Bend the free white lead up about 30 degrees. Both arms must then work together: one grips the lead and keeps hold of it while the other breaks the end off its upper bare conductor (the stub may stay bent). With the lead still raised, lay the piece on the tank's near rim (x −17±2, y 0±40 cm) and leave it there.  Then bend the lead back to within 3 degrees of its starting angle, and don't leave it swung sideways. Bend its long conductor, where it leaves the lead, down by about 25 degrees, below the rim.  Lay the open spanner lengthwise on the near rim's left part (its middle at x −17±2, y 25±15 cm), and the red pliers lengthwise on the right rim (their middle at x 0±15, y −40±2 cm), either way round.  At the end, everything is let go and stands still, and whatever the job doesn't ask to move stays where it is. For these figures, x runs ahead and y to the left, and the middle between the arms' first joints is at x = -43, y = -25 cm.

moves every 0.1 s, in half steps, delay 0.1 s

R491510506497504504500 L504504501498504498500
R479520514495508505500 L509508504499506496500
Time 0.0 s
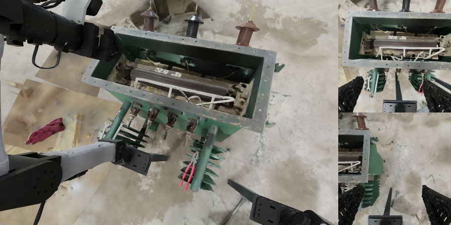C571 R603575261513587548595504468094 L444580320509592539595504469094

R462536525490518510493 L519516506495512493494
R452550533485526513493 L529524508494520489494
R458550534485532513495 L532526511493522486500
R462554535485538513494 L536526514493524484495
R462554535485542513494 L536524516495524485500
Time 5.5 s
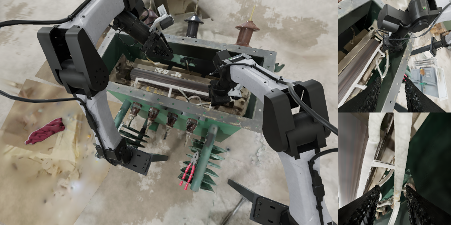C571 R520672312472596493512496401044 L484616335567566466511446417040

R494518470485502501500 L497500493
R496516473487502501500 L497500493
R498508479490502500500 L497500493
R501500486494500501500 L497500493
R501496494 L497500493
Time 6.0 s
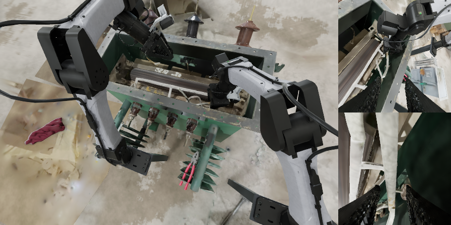C571 R519675309471595489511492401044 L484616335567566466511446417040

R503496496 L497500493
R502496498 L497500493
L497500493
L497500493
R501498504 L497498493
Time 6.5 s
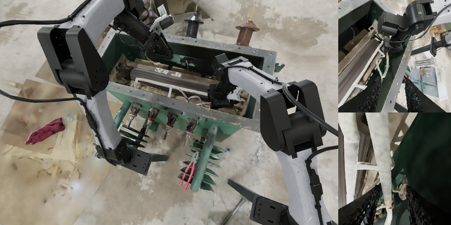C571 R520674308471595487511490401044 L484616335567566466511446417040

R501498504 L497500493
R501498504 L497500493
R501498504 L497500493
R501498504 L497500493
R501498504 L497500493
R501498504 L497500493
R501498504 L497500493
R499498504 L497500493
R499498504 L497500493
R499498504500500500490 L497498493
R499498506500500500490 L499498496
R498498508500500500481 L499498496
R498502508500500500485 L499498496
R499506504498500500480 L499498496
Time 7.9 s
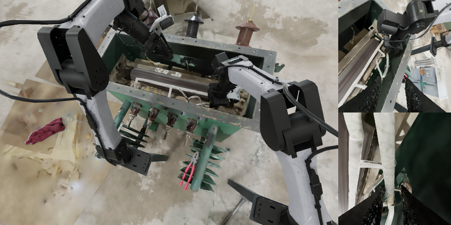C571 R519674309470595488511491401024 L484616335566567466512446417040

R500508502498500500487 L499498496
R500506502498500500486 L499498496
R500506500498500500490 L499498496
R502504500498500502491 L499498496
R502500500498500502491 L499498496
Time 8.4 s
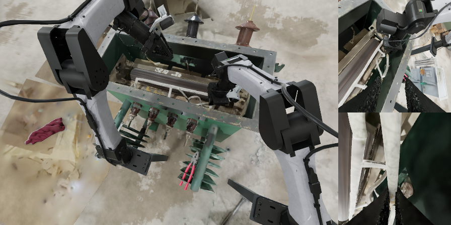C571 R519674310470595488511490401009 L484616335566567466512446417040

R506488501499500506491 L499498496
R508478502498500510491 L499498496
R512468500497500514491 L501500494496500497500
R514458501496500520491 L506502493497502495500
R520450502495500525491 L517514487499506487500
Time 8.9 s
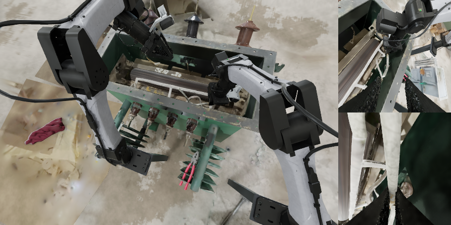C571 R519673310469594487511490401009 L484616335566567466512446417040

R522442503496500528491 L528524481499510477500
R526438503496498530491 L541534478501512467500
R532436505495500532491 L554536487509514459500
R536434503497500536491 L560542496514514452500
R538434504496500538491 L562544507519512449500
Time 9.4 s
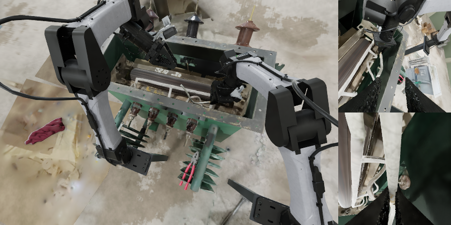C571 R521670310455588484513488401010 L488620328569558457502439421040

R536440505498500530491 L551536519524508456500
R538444506497500526491 L548532526529506457500
R540448506497500524491 L545528530531504459500
R540450506497500522491 L543532527531504461500
R540452506500500520491 L539536527530504465500
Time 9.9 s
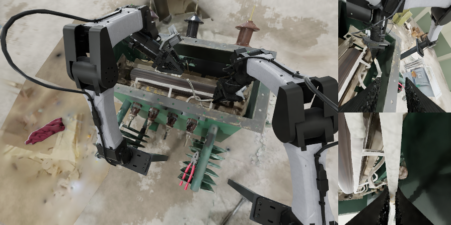C571 R523667310440578481515488402010 L494624324575545451487438423040

R538458506501500513491 L533530529529500469500
R540458506501502515491 L528526530528500471500
R542458507500502518491 L528526530528500473500
R545456507499500522491 L529530528528500473500
R543458507500500518491 L527528528528500475500
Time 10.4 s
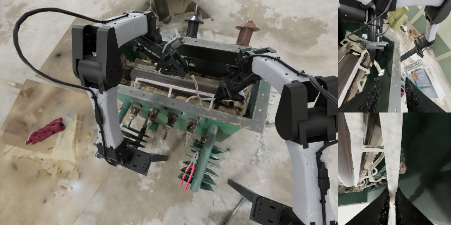C571 R525665310432571480516488402010 L496627323577540450480440422040

R542460507501502515491 L524522530527498477500
R542464507501502513491 L520522531526496481500
R542466507502502511491 L520522531524496483500
R540468506503502507491 L518522530524496483500
R538470506 L520520533526498483500
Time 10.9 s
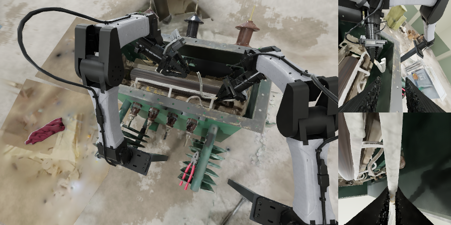C571 R527663311426564478518488402010 L497627323578538450478441422040

R536472505 L516522530524498485500
R536472505 L515520528523498486500
R536472505 L511516525522498490500
R536472505 L508512520520500492500
R536472505 L505508515515500495500
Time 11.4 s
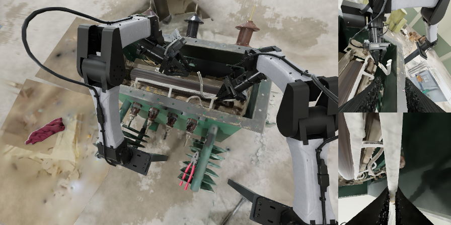C571 R527663311426564478518488402010 L499629325580536453476446419040

R536472505 L504504511511500496500
R536472505 L503502507507500497500
R536472505
R536472505
R536472505
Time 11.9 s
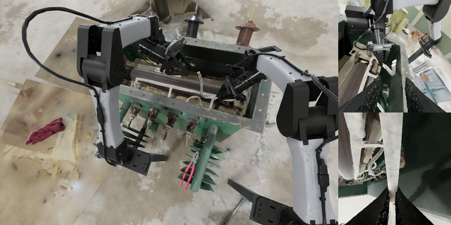C571 R527663311426564478518488402010 L499630327581537455475452416040

R536472505
R534474505 L502500498
R532474505 L505500495
R528478504 L512504492
R522482503502500500491 L517506487
R518486504 L521506488
R514488503 L520500490502498500500
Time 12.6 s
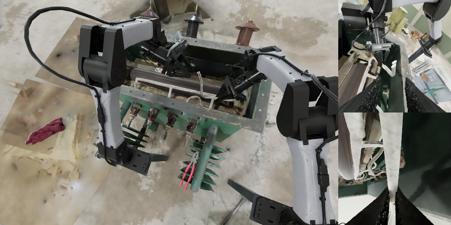C571 R527663311426564478518488402010 L501632325581537454474451416040

R514488503 L515492499
R512490502 L512486500
R512490502500500500491 L512480502505496497500
R510490502 L510476500505496497500
R510490502 L512474500505496497500
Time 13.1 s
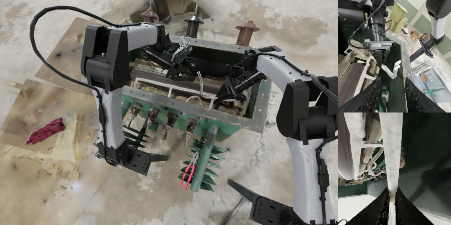C571 R527663311426564478518487402010 L504636323580536453475450417040

R510490502 L515472499507498497500
R512490502 L514470501507498497500
R510490502 L512470502507498497500
R510490502 L505470503506496499500
R510490502 L503468505506496499500
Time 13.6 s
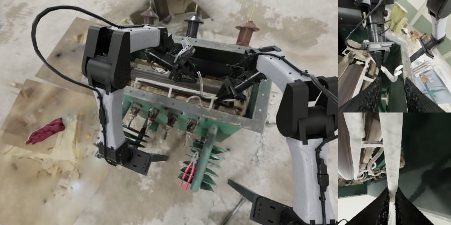C571 R527663311426564478518487402010 L506637322580536453474450417040

R510490502 L501466504507498497500
R510490502 L503468507507498497500
R510492502 L501468504507498497500
R510492502 L501470504507498497500
R510490502 L501480504
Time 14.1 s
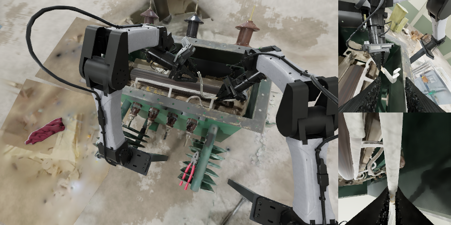C571 R527663311426564478518487402010 L506634322581537454475451416040

R510490502 L500494502
R510492502 L500506500
R510492502 L498508500
R510492502 L498508500
R510490502 L498508500
R510490502 L498506500
R510492502 L500506500
R510492502 L500506500
R510492502 L500506500
R510492502 L498506500
R510492502 L500506500
R510490502 L500506500
R510492502 L500504500
R510492502 L500504500
R510492502 L500504500
R510492502 L500504500
R510492502 L500504500
R510492502 L500504500
R510492502 L498504500498500502493
R510492502 L498504500498500502493
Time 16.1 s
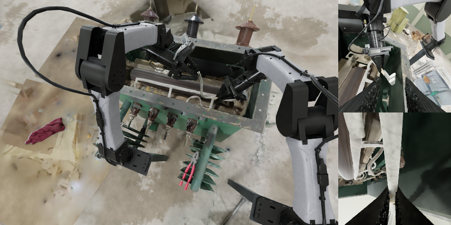C571 R527663311426564478518487403010 L507632323582537456475453415038

R510492502 L498504500498500500486
R510492502 L498502500500500500489
R510492502 L498500502500500500484
R510492502 L498500500500500500489
R510492502 L498500500500500500488
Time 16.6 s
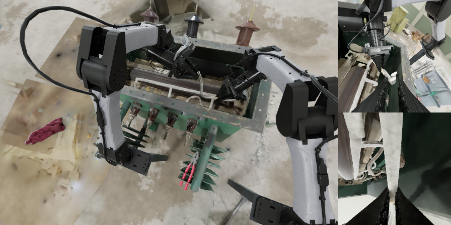C571 R527663311426564478518487403010 L507633323581537455475452416016

R510492502 L500500500500500500494
R510492502
R510492502
R510492502
R510492502 L500500500500500500493
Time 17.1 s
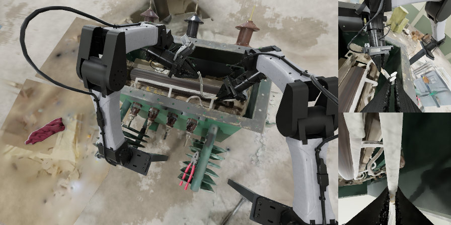C571 R527663311426564478518487403010 L507633323581537455475452416008

R510490502 L500500500500502500493
R510492502 L500500500500502500494
R510492502
R510492502
R510492502 L498500502
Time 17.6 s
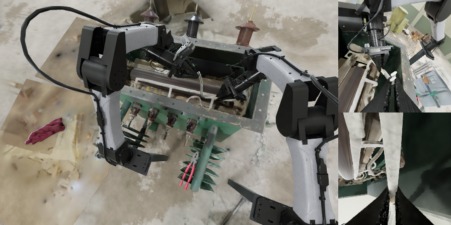C571 R527663311426564478518487403010 L506633323582536455475452416007

R510492502 L494502501
R510492502 L486506499500498502494
R510492502 L478512496
R510492502 L471518494499496504494
R510492502 L462522494499496506494
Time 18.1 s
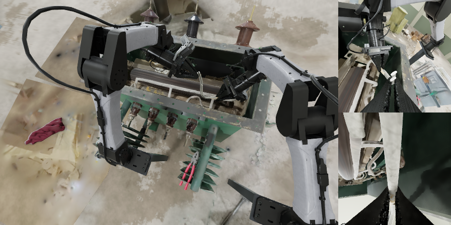C571 R527663311426564478518487403010 L506633323582535455474453416007

R510492502 L457526493498494508494
R510490502 L450530494497494514494
R509492504 L446536493497494516494
R509492504 L444540492496494520494
R509492504 L442544494495494523494
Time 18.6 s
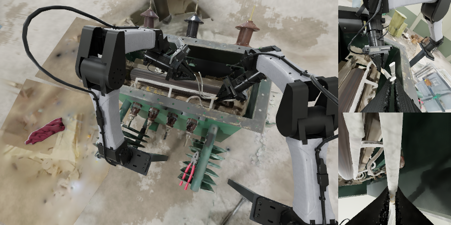C571 R527663311426564478519487403010 L504634322585530457473455415007

R509492504 L438548493495494525494
R509492504 L444546494494496527494
R509492504 L446546493494498529494
R509492504 L448544493494498529494
R509492504 L452540494494498529514
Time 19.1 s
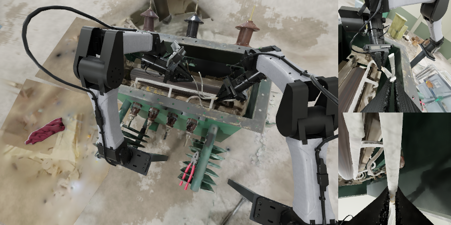C571 R527663311426564478519487403010 L501636322587528459474456414007

R509492504 L458536495493498531500
R509492504 L468526497494500529518
R509492504 L493506494498502518507
R507492504 L503496495500502512512
R507492504 L507490495502502511509
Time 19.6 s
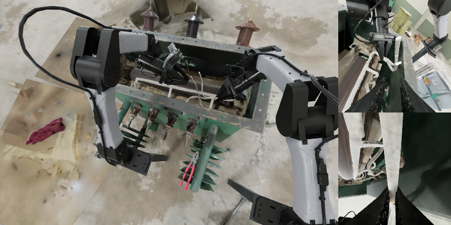C571 R527663311426564478519487403010 L496640322584536460481450416028

R509492504 L507488497505502507505
R509492504 L504488499507502506500
R507492504 L502488500507502506500
R507492504 L500488502509502504500
R509492504 L500488500509502504500
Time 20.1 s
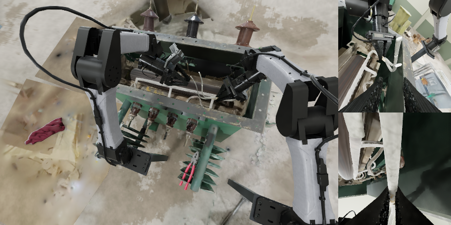C571 R527663311426564478519487403010 L497640322584536458482447417035

R509492504 L502488502509502504500
R509492504 L502486500508502502500
R508492502 L500488500
R507492504 L500494500
R507492504
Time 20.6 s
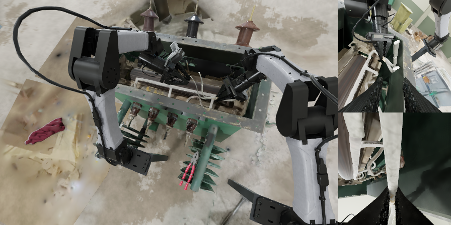C571 R527663311426564478519487403010 L497638322582539459481450415035

R509492504
R509492504
R507492504 L504494501
R507492504 L510488502
R507492504 L519478506502502500500
R507492504 L529466510504504501500
R507492504 L534458515506504499500
R507492504 L533452517506504499500
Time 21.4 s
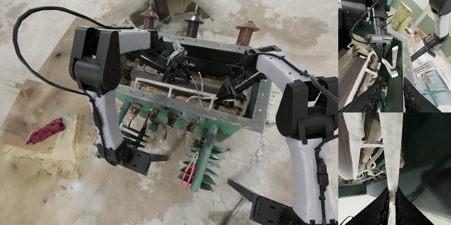C571 R527663311426564477519487403010 L500636322581540458480451415035

R507492504 L530456512
R508492502 L529460510500502502500
R507492504 L528472502
R507492504 L527480497
R507492504 L523486497
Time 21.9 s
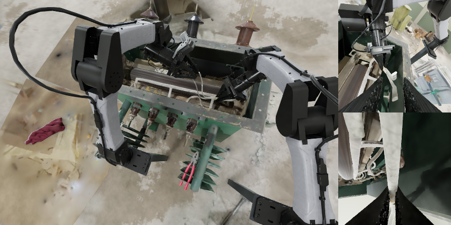C571 R527663311426564477519487403010 L506631323580541457478453414035

R507492504 L522490501
R507492504 L515492505502498498489
R507492504 L509496506503498496489
R507492504 L505496505503498496477
R507492504 L504498503500498498483
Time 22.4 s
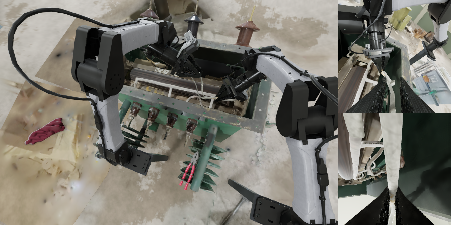C571 R527663311426564477519487403010 L509630323580542457479452415020

R507492504 L502498502500500498492
R508492502
R507492504
R507492504
R507492504 L502498500500500498493
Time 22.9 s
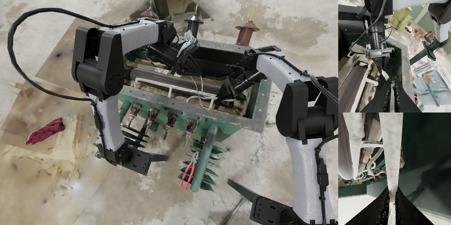C571 R527663311426563477519487403010 L509630323580542457479452415007

R507492504 L502498500500500498493
R507492504 L502498500500500498494
R507492504
R507492504
R507492504 L502496502
R507492504 L500494502
R507492504 L497486505
R507492504 L492478509
R507492504 L490468510
R507492504 L487460512
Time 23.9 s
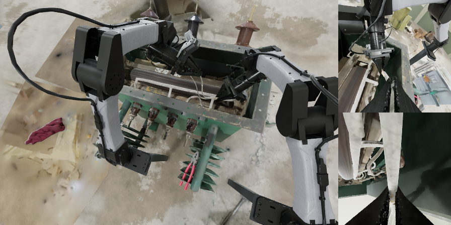C571 R527663311426563477519487403010 L509630323580542457478453414007

R507492504 L487456512
R507492504 L485452513497498495494
R507492504 L485454513493496494494
R507492504 L489468506491496496494
R507492504 L492480498492498498494
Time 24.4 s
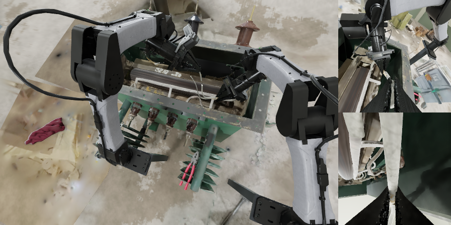C571 R527663311426563477519487403010 L508625325579543457478456413007

R507492504 L494484499492498498494
R507492504 L494484501495498497494
R507492504 L494486501
R507492504 L495488503
R507492504 L495492503
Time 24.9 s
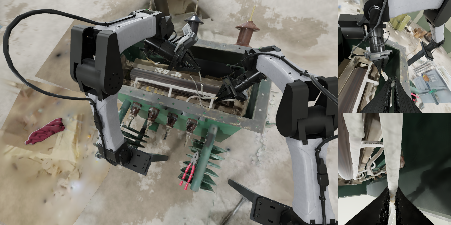C571 R527663311426563477519487403010 L508624324580542456477454414007

R507492504 L498494502
R507492504
R507492504
R507492504
R507492504
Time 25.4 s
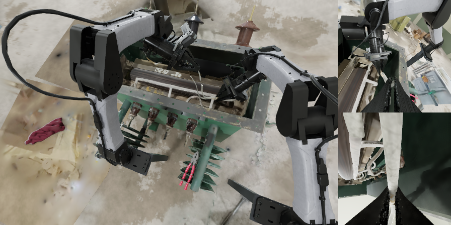C571 R527663311426563477519487403010 L507623324580541456478453415007

R507492504 L495496495503500505494
R507492504 L490490488506502509494
R507492504 L477478473512506519494
R507492504 L462474455514508531494
R507492504 L446484448519510545494
R507492504 L432498445521514555494
R507492504 L417522456523516568494
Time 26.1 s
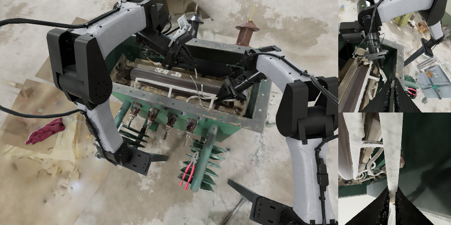C571 R527663311426563477519487403010 L503613321576552460479462410007

R507492504 L405540464525516575494
R507492504 L397546474530518580494
R507492504 L394540480534520581494
R507492504 L390536481536522581494
R508492502 L389532483538522582494
